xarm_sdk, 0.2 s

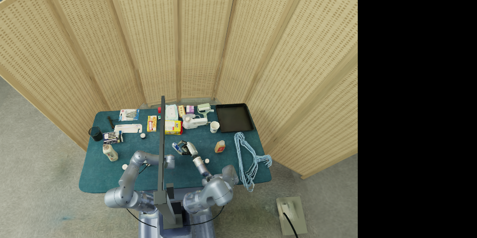R 393 -36 113, 8 99 9, 99 -9 5, 31, tips -11 96 125, -22 126 148, -25 79 87, -35 84 69, -49 88 54. L 330 198 18, 1 -1 -100, 43 90 0, 52, tips -13 79 139, -3 122 160, 12 71 99, 28 78 86, 43 81 74. Camera -168 -49 1384, 54 0 -84, -3 -100 -2
right.set_servo_cartesian([393.2, -35.6, 113.5, 31.4, -84.1, -126.2])
right.set_gripper_position(278)
right.move_thumb(-10.6, 95.6, 124.7)
right.move_index(-21.9, 125.5, 147.9)
right.move_middle(-25.2, 78.6, 86.8)
right.move_ring(-35.3, 83.8, 68.7)
right.move_little(-48.7, 88.0, 54.3)
left.set_servo_cartesian([330.3, 197.6, 18.0, -179.7, 0.4, 154.2])
left.set_gripper_position(452)
left.move_thumb(-12.7, 78.8, 139.2)
left.move_index(-3.2, 121.7, 160.1)
left.move_middle(12.5, 70.6, 98.6)
left.move_ring(28.3, 78.0, 85.9)
left.move_little(42.7, 81.1, 73.7)

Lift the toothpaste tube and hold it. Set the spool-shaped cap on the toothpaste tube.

right.set_servo_cartesian([393.1, -35.5, 113.5, 31.7, -84.1, -126.6])
right.set_gripper_position(216)
right.move_thumb(-10.6, 95.6, 124.8)
left.set_servo_cartesian([329.4, 196.6, 16.3, -180.2, 0.2, 154.2])
left.set_gripper_position(236)
left.move_thumb(-12.6, 83.9, 131.9)
left.move_index(-1.6, 113.4, 158.7)
